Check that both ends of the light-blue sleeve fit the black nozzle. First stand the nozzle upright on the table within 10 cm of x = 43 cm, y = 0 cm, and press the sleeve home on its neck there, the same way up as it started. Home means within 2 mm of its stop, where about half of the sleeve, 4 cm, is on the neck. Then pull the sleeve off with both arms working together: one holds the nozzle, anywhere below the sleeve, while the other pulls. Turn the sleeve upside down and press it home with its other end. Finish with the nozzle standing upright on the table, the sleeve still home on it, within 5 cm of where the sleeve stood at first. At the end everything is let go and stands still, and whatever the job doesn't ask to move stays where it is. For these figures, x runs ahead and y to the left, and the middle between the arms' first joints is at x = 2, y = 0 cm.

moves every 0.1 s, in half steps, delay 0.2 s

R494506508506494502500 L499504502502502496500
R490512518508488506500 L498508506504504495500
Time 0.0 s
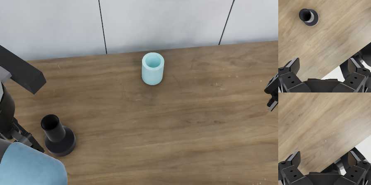C560 R571631315499600499582501443085 L448629303500600500582500442085

R477526538519474512500 L495516511507506490500
R470536550526464516500 L494522513510508487500
R456550566535450519500 L492532518513512480500
R452556575538444523500 L491538520514516478500
R447562582542440524500 L488546528518520473500
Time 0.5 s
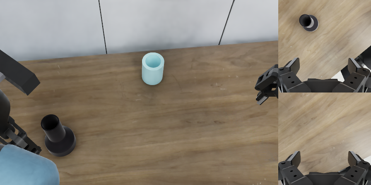C560 R566635322491599512590513459085 L448632305507600505579497439085

R448562580541440526500 L487552529520522469500
R447562577541442526500 L487556531521522466500
R449560578541442526500 L487556531521522466500
R448562580542442524500 L487556531521522466500
R449562578542440524500 L487556531523522466500
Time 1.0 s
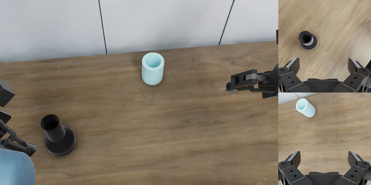C560 R555647341462587532592536511085 L445641312531593517567491426085

R447562577541440526500 L487554531521522466500
R448560576541440526500 L487554529521522466500
R447558577542442524500 L487554529521524466500
R447558577542442524500 L487556529523524466500
R447556577544440525500 L487554531523522466500
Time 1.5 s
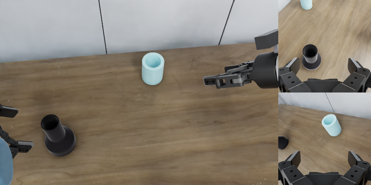C560 R543660359431564533567540563085 L442652320558577525550490414085

R449556578543440527500 L487552531521522466500
R450556576544440525500 L488546528520520469500
R448558576542442524500 L490542524519518471500
R454552567538446523500 L492536518514514478500
R457548560533452521500 L493530517511512481500
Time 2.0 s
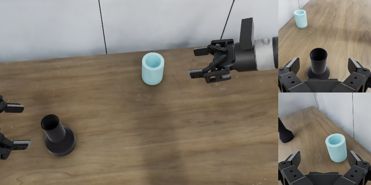C560 R532672377409540513523521595085 L439663327580555525532496405085

R469534541524466515500 L495520511507508488500
R477528529518476510500 L494516508507506490500
R489514510508488506500 L497510503502502494500
R494508504503494503500 L497506501
R497504497 L501504498
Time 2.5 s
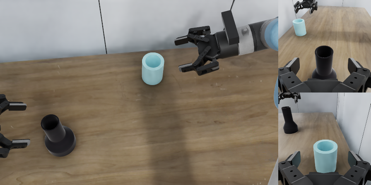C560 R525680388404528492492501600085 L438668331587543522525500403085

R496504498 L502502496
R496504498 L502502496
R497504497
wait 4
R494510499499500502500 L504514502502500496483
R486520498499500506500 L507526503501500492483
R470540498499498513500 L515552504504498486483
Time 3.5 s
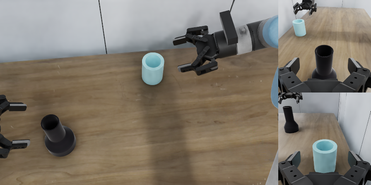C560 R525681388404527491491500600085 L438669331588542522525500403085

R461552499498496519500 L520568504504496480500
R450556500498496519500 L530580506507498479500
R446550499498496519500 L535576509506500476500
R444534498499498513500 L544556510505504483500
R451520498500498511500 L548536510504506486500
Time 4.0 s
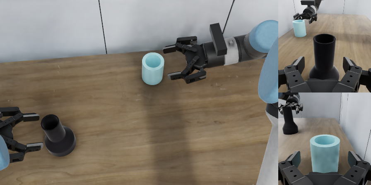C560 R517690388402516489489501599085 L442681332592530525526500404068

R464506498 L542514509502508494500
R475502498 L532506507501506498500
R487498499500500500460 L514500504500504500460
R495496502501500498460 L506500501500502500460
R499494502501500498460 L502500501500502500460
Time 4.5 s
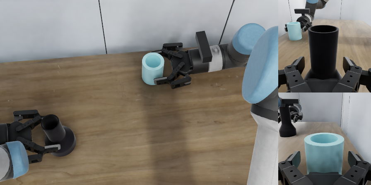C560 R508694387401510488488501599084 L451687334595522522523500403068

R500494500502500501460 L502498501500500500460
R500494500502500501460 L501498503502500501460
R502494501502500501460 L499498502502500501460
R501496503501500498460 L499500502502500501460
R502496501
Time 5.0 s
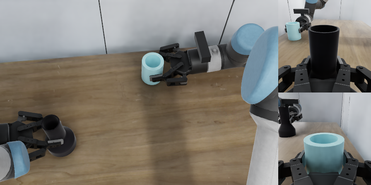C560 R507694387401510488488501599060 L451687334595522522522500402041

hold
hold
hold
hold
R500482500 L507488499500502500490
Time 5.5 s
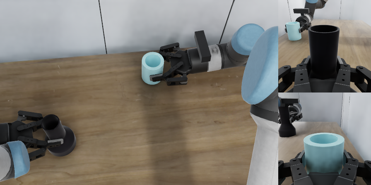C560 R507694387401511488488500599060 L451687334595522522522500402041

R500468500 L513476499500504500490
R498436488 L544468499500512500490
R497416477 L567468501500518500490
R492396447500496500490 L603478499500526500490
R490394426 L618488499500530500490
R488396408500492500490 L631498500500532500490
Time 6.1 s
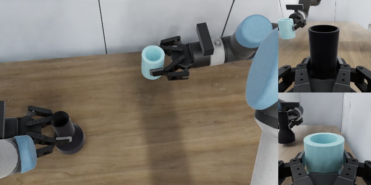C560 R507682384401511488487500599060 L460682334597522514514500401041

R486398405500492500490 L631500500500534500490
R484408395500492500490 L631502500500532500490
R482418385499494502490 L631504500500532500490
R481444372499494502490 L611512500500526500490
R479464367500494500490 L593518501500524500490
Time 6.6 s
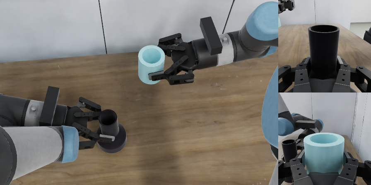C560 R505659364402511482482500598060 L488682333597522489489500401041

R481490372500494500490 L556524500500514500490
R482502385 L537526501500510500490
R489520424 L512522498
R492530453 L506516501
R496524485 L500508500
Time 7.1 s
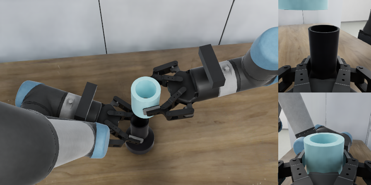C560 R501654337403510479479500598060 L504686333595522476476500403041

R497512492 L500506500
R498504499
R499504497
R498504499
hold
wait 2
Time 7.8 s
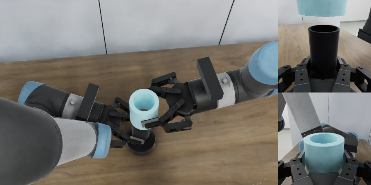C560 R500657333403510479479500598060 L505687333594522476475500403041

hold
R496504498
R494508499
R492512499
R494516499
R496516498
R498516499
R499512497
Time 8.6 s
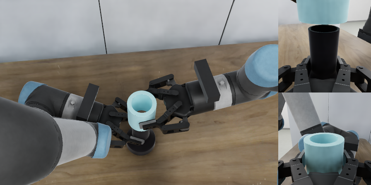C560 R499659333403510479479500598060 L505687333594522476475500403041

R499512497
R499510497
R500510500
R500506500
R500504500
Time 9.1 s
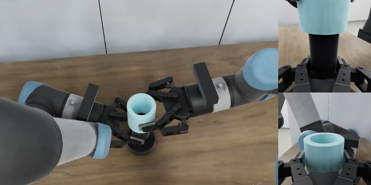C560 R499661333403510479479500598060 L505687333594522476475500403041

hold
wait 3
R499510497
R499518497
R500530500
R500532500
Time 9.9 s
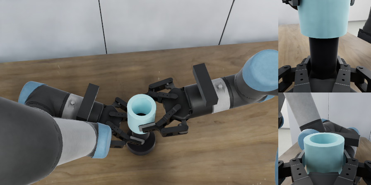C560 R499663333403510479479500598060 L505687333594522476475500403041

R500532500
R501528498
R500520500
R500516500
R500508500
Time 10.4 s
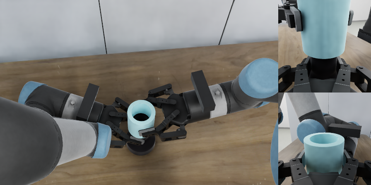C560 R499669333403510479479500598060 L505687333594522476475500403041

R500508500
R501504498
R501506498
hold
hold
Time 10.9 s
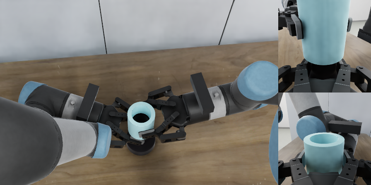C560 R499671333403510479479500598060 L505687333594522476475500403041

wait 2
R500490500
R500482500
R500462500
R500448500
R502434501501498498490
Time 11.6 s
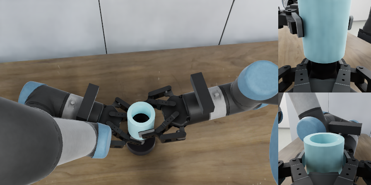C560 R499670333403510479479500598060 L505687333594522476475500403041

R501432503
R501444503483498495490
R499458502465500491490
R498474504435500485490
R498478504419500480490
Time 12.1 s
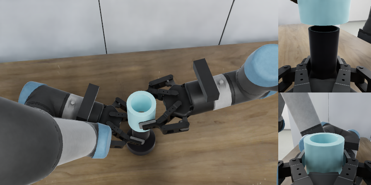C560 R499658333403510478478507597060 L505687333594522476475500403041

R498486504399498476490
R498492504389498474490
R498498504383500474490
R498500504383500474490
R498502504383500474490
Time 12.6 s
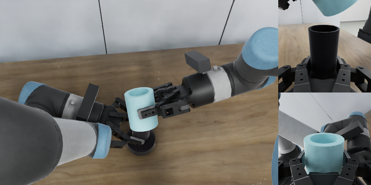C560 R499655333405507471485572567060 L505687333594522476475500403041

R498502504383498474490
R499502502384500472490
R500502500384500472490
R500502500381500473490
R500504500381500473490
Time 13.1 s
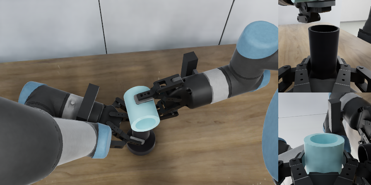C560 R498655334405498468504598482060 L505687333594522476475500403041

R501506503383500474490
R502508501383500474490
R502512501397500477490
R503514499408500480490
R502512501436500486490
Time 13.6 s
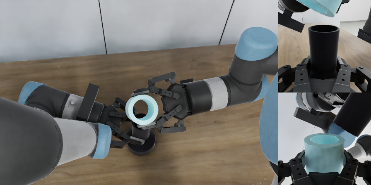C560 R498657333404491473521542412060 L505687333594522476475500403041

R502508501455500489490
R500504500481500494490
R502502501491502496490
hold
hold
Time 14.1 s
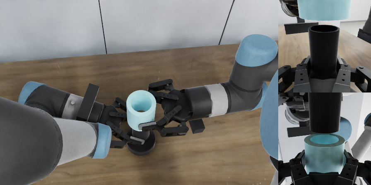C560 R498659333403490477523502403060 L505687333594522476475500403041

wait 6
R500506500
R500514500
R498518499
R498520499
R498518499
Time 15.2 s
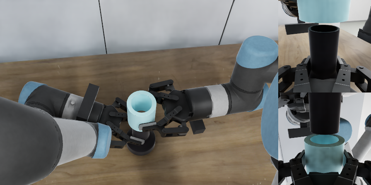C560 R499660333403490478522502403060 L505687333594522476475500403041

R500516500
R498514499
R499514497
R499510497
R499506497
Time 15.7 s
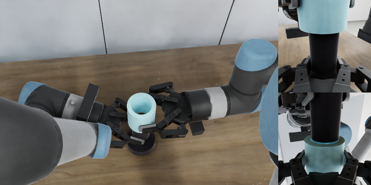C560 R499663333403490478522502402060 L505687333594522476475500403041

R498504499
R498504499
R498504499
hold
hold
hold
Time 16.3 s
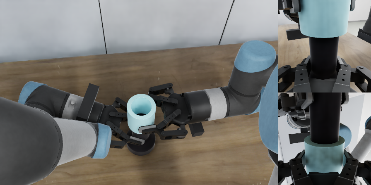C560 R499664333403490478522501402060 L505687333594522476475500403041

hold
R500510500
R500518500
R500530500
R500534500
R501532498
R501526498
R501518498
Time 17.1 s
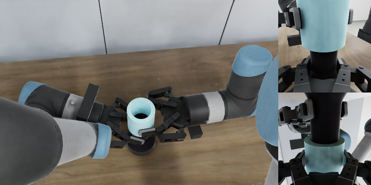C560 R499669333403490478522501403060 L505687333594522476475500403041

R500516500
R501510498
R501508498
R501506498
R500506500
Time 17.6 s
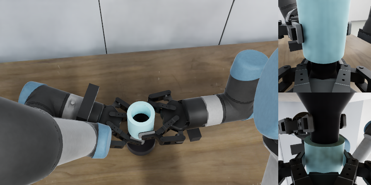C560 R499672333403490478522501403060 L505687333594522476475500403041

hold
hold
hold
hold
L500500500500500500540
R500500500 L500500500500500500540
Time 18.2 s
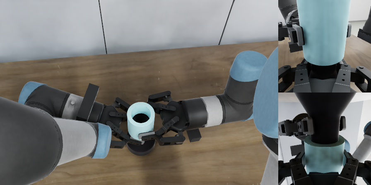C560 R498673333403490478522501403060 L505687333594522476475500403041

L500500500500500500540
L499498502500500500539
R502488501 L488494503499496502525
R501474503 L477490508501494503513
R505466528 L452480514502490505500
